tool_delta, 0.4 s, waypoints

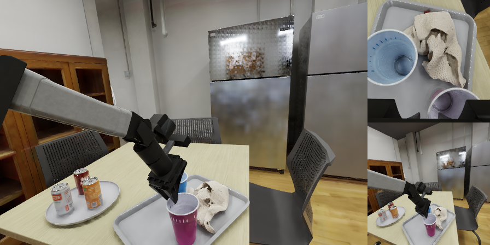R -66 329 458, 35 86 36, 79 -6 -61, 28. Camera 452, -2 23 97, 100 8 0

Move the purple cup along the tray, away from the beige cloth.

R503500496500501499474
